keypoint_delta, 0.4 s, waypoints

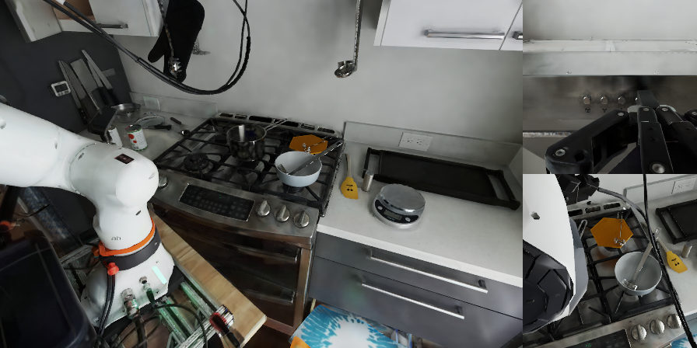R -154 -123 892, 38 3 93, -93 0 38, 0. Camera 656, -1 59 81, 100 2 0

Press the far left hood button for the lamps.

R508498517496494502505494499
